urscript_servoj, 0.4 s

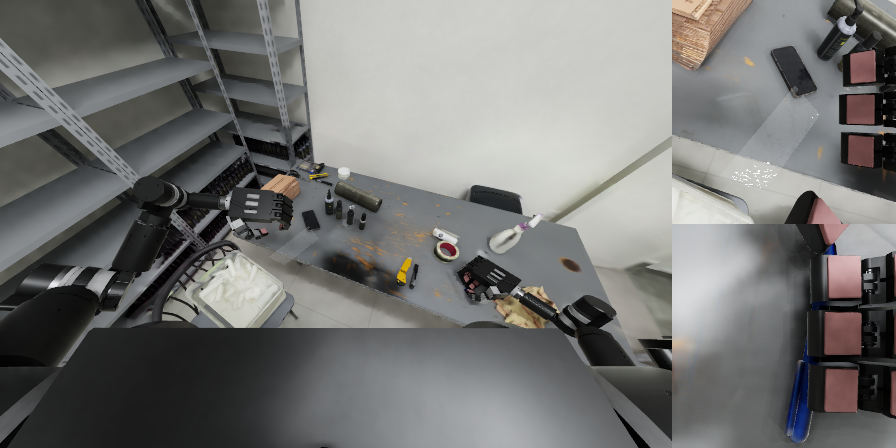R joints 97 -44 -90 -50 -43 -60 74, 412 -611 2, -2 89 -46, 86 -22 -46, 10, tips -20 94 158, -30 99 130, -33 118 105, -34 139 83. L joints 31 60 122 76 62 74 77, 548 237 271, -59 -42 -69, -72 66 21, 52, tips -23 -98 157, -27 -151 165, -32 -172 141, -32 -191 113. Torso joints 10. Base. Camera 113 -3 867, 61 -1 -79, 0 -100 1
servoj([1.6961, -0.7610, -1.5710, -0.8776, -0.7530, -1.0523, 1.2887]) # right
rq_move(233) # right
set_thumb([-0.020, 0.094, 0.158]) # right
set_index([-0.030, 0.099, 0.130]) # right
set_middle([-0.033, 0.118, 0.105]) # right
set_ring([-0.034, 0.139, 0.083]) # right
servoj([0.5433, 1.0524, 2.1287, 1.3267, 1.0734, 1.2859, 1.3488]) # left
rq_move(146) # left
set_thumb([-0.023, -0.098, 0.157]) # left
set_index([-0.027, -0.151, 0.165]) # left
set_middle([-0.032, -0.172, 0.141]) # left
set_ring([-0.032, -0.191, 0.113]) # left
set_torso([0.010])
set_base([0.000, 0.000, 0.0000])

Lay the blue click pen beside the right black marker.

servoj([1.7215, -0.7694, -1.6203, -0.9098, -0.7796, -1.0965, 1.2972]) # right
rq_move(234) # right
set_middle([-0.033, 0.118, 0.106]) # right
rq_move(147) # left
set_thumb([-0.023, -0.099, 0.157]) # left
set_ring([-0.032, -0.190, 0.113]) # left
set_base([0.000, 0.000, 0.0004])
